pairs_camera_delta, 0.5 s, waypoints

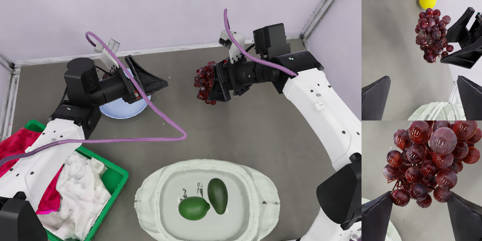R 110 -89 681, -65 -1 76, 68 -45 58, 68. L -68 -95 643, 78 -42 46, 46 -9 -88, 86. Camera 757, 0 -38 -93

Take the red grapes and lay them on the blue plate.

R: position x=-70 y=-12 z=-16 rotation rx=-0.5 ry=-11.4 rz=+1.1 grip=-40 | L: position x=+1 y=-8 z=+10 rotation rx=+1.2 ry=+0.6 rz=-0.2 grip=+1
